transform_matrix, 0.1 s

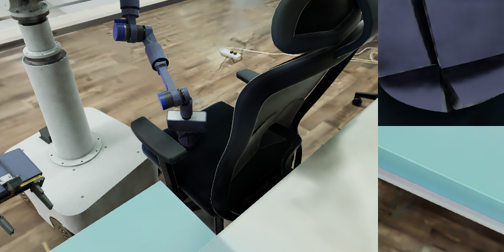R 428 -425 813, 92 -1 -40, 11 -95 28, 82. L 347 232 533, -19 30 -94, 84 55 0, 82. Camera 906 -510 1353, -46 62 -64, 80 60 0
right matrix: 0.380 0.112 0.918 0.428 0.304 -0.953 -0.010 -0.425 0.874 0.283 -0.396 0.813; gripper: 0.082
left matrix: -0.513 0.838 -0.189 0.347 0.783 0.546 0.297 0.232 0.351 0.004 -0.936 0.533; gripper: 0.082

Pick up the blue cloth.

right matrix: 0.381 0.112 0.918 0.427 0.304 -0.953 -0.010 -0.424 0.873 0.282 -0.397 0.811
left matrix: -0.520 0.834 -0.184 0.347 0.782 0.552 0.289 0.232 0.342 0.006 -0.940 0.527
